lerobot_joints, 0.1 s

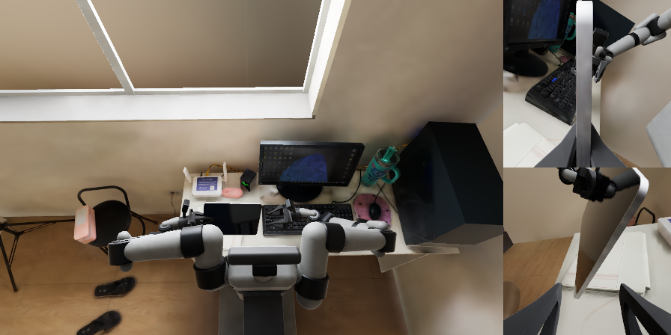R joints -34 68 -79 -104 47 -35 -54, 261 -57 146, -13 99 -11, 97 10 -20, 48. L joints -42 84 -92 -97 84 -38 -80, 255 206 181, 14 -99 3, -86 -11 50, 7. Camera -145 36 1300, 51 -1 -86, -1 -100 0
{"right_j1.pos": -34.0, "right_j2.pos": 68.4, "right_j3.pos": -78.7, "right_j4.pos": -104.0, "right_j5.pos": 47.2, "right_j6.pos": -34.9, "right_j7.pos": -54.1, "right_grip.pos": 54, "left_j1.pos": -41.6, "left_j2.pos": 83.7, "left_j3.pos": -92.3, "left_j4.pos": -96.6, "left_j5.pos": 83.8, "left_j6.pos": -37.9, "left_j7.pos": -79.7, "left_grip.pos": 8}

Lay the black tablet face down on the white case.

{"right_j1.pos": -30.7, "right_j2.pos": 68.8, "right_j3.pos": -77.2, "right_j4.pos": -101.5, "right_j5.pos": 52.6, "right_j6.pos": -38.7, "right_j7.pos": -59.3, "right_grip.pos": 55, "left_j1.pos": -40.6, "left_j2.pos": 83.1, "left_j3.pos": -93.0, "left_j4.pos": -98.0, "left_j5.pos": 81.6, "left_j6.pos": -44.8, "left_j7.pos": -77.6, "left_grip.pos": 0}
